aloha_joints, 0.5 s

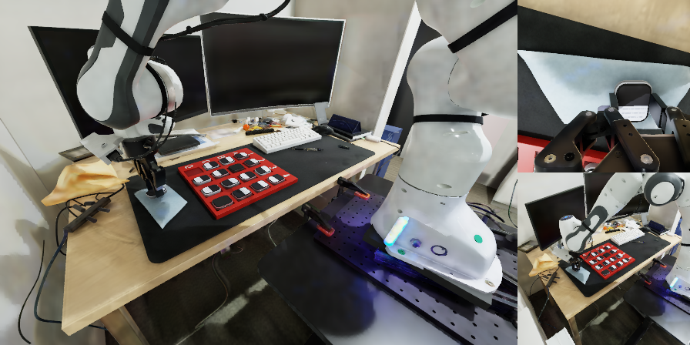R joints 48 38 -15 -104 13 140 108, 533 361 30, -1 0 -100, 99 11 -1, 41. Camera -3 475 368, 61 -60 -52, -70 -72 1
[0.833, 0.662, -0.257, -1.823, 0.232, 2.441, 1.882, 0.46]

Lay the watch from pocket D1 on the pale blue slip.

[0.797, 0.700, -0.226, -1.776, 0.212, 2.438, 1.865, 0.32]
